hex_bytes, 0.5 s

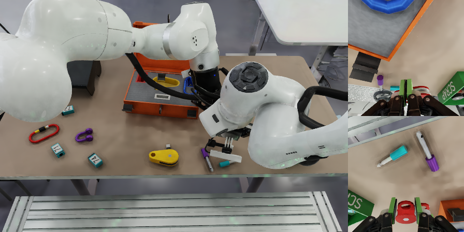R 171 641 495, 8 94 33, -97 -1 25, 30. L 138 642 569, 23 90 -36, 86 -1 52, 0. Camera 713, 1 75 66, 100 -2 0

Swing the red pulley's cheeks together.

8727FF943800800800FFF80680B594800800800FFF
